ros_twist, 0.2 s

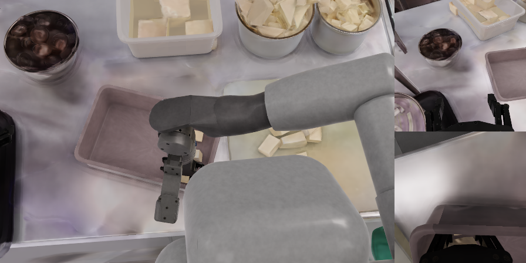R 312 92 23, 0 -1 -100, 22 98 -1, 30. L 360 439 233, 76 -31 -57, -37 -93 1, 72. Camera -32 81 1051, 40 -2 -92, -6 -100 0

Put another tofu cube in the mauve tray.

right_twist: {linear: {x: 0.000, y: -0.007, z: 0.112}, angular: {x: 0.00, y: 0.00, z: 0.00}}
right_gripper: {position: 0.030}
left_twist: {linear: {x: 0.000, y: 0.000, z: 0.000}, angular: {x: 0.00, y: 0.00, z: 0.00}}
left_gripper: {position: 0.072}
